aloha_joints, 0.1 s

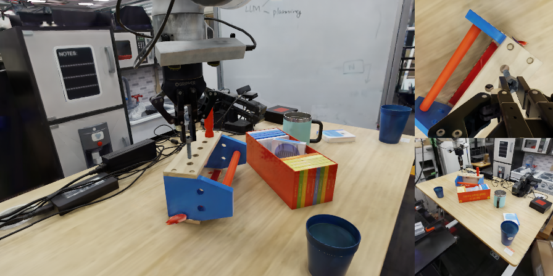R joints 14 37 7 -94 -7 132 51, 648 229 183, 0 0 -100, 49 87 0, 16. Camera 302 567 360, 61 -70 -36, -76 -64 -5
[0.237, 0.652, 0.120, -1.645, -0.115, 2.296, 0.897, 0.18]

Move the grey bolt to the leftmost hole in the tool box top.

[0.237, 0.673, 0.119, -1.629, -0.113, 2.294, 0.898, 0.00]
